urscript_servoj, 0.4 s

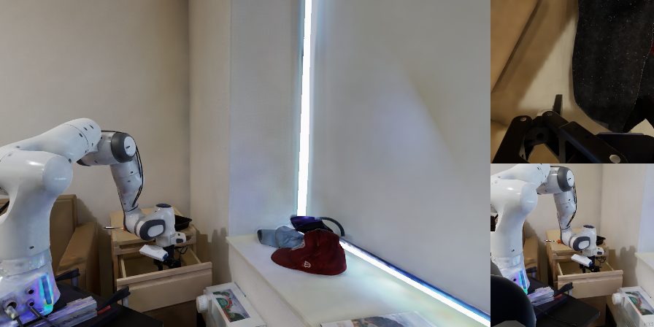R joints 19 69 -8 -94 33 166 -14, 615 86 -161, 9 2 -100, 6 100 2, 89. Camera -380 -812 525, 88 45 -12, 46 -89 2
servoj([0.3324, 1.2092, -0.1397, -1.6424, 0.5781, 2.9014, -0.2412])
rq_move(1)

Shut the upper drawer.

servoj([0.3439, 1.1657, -0.1481, -1.6892, 0.5793, 2.9021, -0.2409])
rq_move(0)
